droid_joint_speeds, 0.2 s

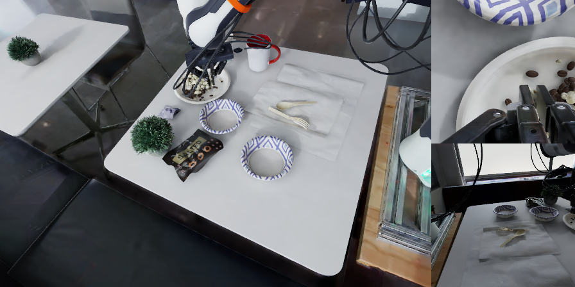R joints -7 37 3 -99 -3 137 53, 667 -47 73, 0 0 -100, 81 58 0, 10. Camera 273 516 669, 36 -45 -82, -89 -43 -15

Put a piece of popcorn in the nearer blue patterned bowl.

[0.02, 0.00, -0.02, -0.01, 0.02, 0.00, -0.01, 0.87]
